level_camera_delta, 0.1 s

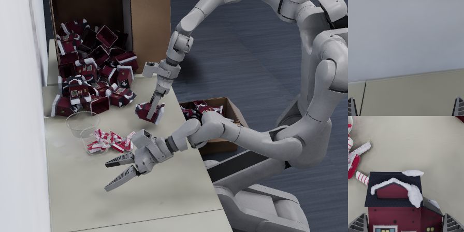R -100 1253 1914, -37 93 -6, 3 7 100, 91. L -225 1196 1416, -87 48 -10, -9 3 100, 119. Base. Camera 1333, 0 56 83, 100 0 0

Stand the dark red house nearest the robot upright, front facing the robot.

R493494477496497520494 L500500500500500500500 B500500500
